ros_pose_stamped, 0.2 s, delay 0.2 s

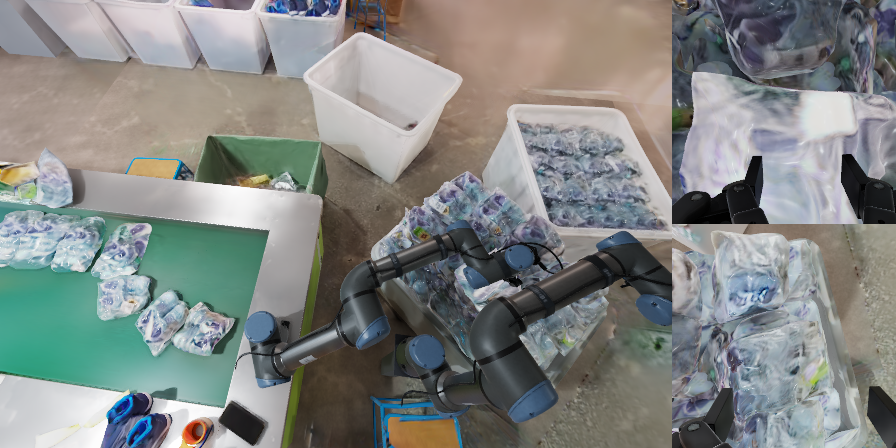R 202 -873 490, 15 -21 -97, -82 -58 0, 88. L 313 -570 298, 22 -27 -94, -78 -62 0, 55. Camera -172 -1 1428, 47 7 -88, 14 -99 0
right_pose: {position: {x: 0.2018, y: -0.8731, z: 0.4904}, orientation: {x: 0.880, y: -0.457, z: 0.114, w: 0.058}}
right_gripper: {position: 0.0876}
left_pose: {position: {x: 0.3128, y: -0.5699, z: 0.2980}, orientation: {x: 0.885, y: -0.429, z: 0.161, w: 0.077}}
left_gripper: {position: 0.0551}

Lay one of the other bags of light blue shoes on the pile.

right_pose: {position: {x: 0.2016, y: -0.8732, z: 0.4903}, orientation: {x: 0.880, y: -0.457, z: 0.115, w: 0.058}}
left_pose: {position: {x: 0.3107, y: -0.5674, z: 0.3064}, orientation: {x: 0.885, y: -0.429, z: 0.162, w: 0.077}}
left_gripper: {position: 0.0555}
